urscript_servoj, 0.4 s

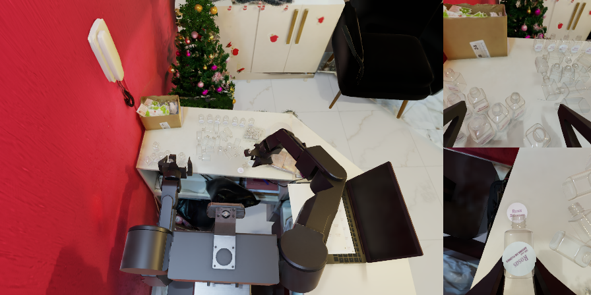R joints -62 28 77 -57 -26 72 18, 469 -129 48, -14 43 -89, 96 29 -1, 27. L joints -3 -4 0 106 5 0 -32, 451 218 100, 94 -2 -33, -2 -100 0, 100. Camera -93 6 1211, 48 1 -88, 4 -100 1
servoj([-1.0850, 0.4807, 1.3393, -1.0020, -0.4512, 1.2590, 0.3152]) # right
rq_move(185) # right
servoj([-0.0566, -0.0752, 0.0032, 1.8428, 0.0828, 0.0018, -0.5525]) # left
rq_move(1) # left

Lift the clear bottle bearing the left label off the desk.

servoj([-1.1783, 0.4538, 1.3810, -0.9778, -0.3819, 1.3482, 0.0436]) # right
rq_move(195) # right
rq_move(2) # left
